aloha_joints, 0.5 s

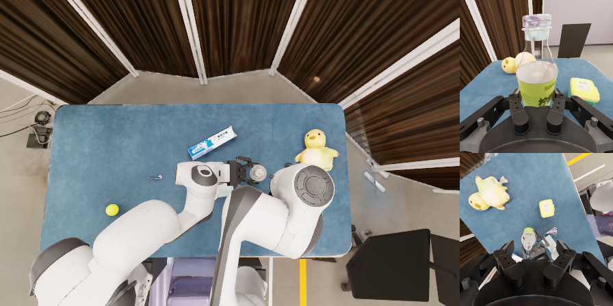R joints -44 -27 35 -133 14 109 53, 429 -290 343, -2 -1 -100, -90 43 2, 85. L joints -26 32 -12 -115 -111 137 106, 476 -258 125, 8 -91 -40, -100 -7 -3, 55. Camera 435 -140 1048, 13 0 -99, 7 -100 1
[-0.451, 0.563, -0.209, -2.005, -1.934, 2.383, 1.845, 0.65, -0.776, -0.463, 0.610, -2.327, 0.252, 1.906, 0.917, 1.00]

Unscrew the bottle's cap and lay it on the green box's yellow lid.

[-0.443, 0.594, -0.208, -2.033, -2.008, 2.364, 1.958, 0.18, -0.796, -0.317, 0.766, -2.366, 0.257, 2.120, 1.174, 1.00]
